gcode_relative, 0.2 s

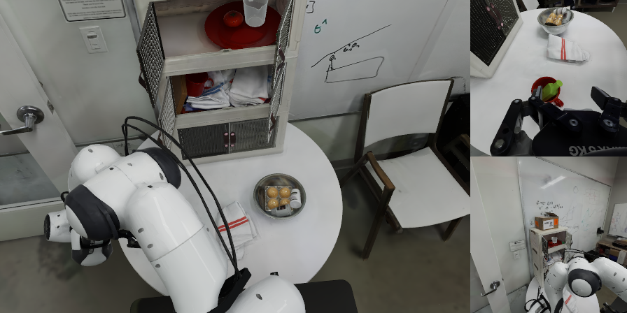R 445 247 190, 27 -69 -67, -96 -27 -11, 87. Camera -118 18 1389, 56 -5 -83, -9 -100 0

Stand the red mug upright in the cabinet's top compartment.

G91 G1 X-3.3 Y9.6 Z-23.4 A-2.3 B1.2 C4.9 S87.4
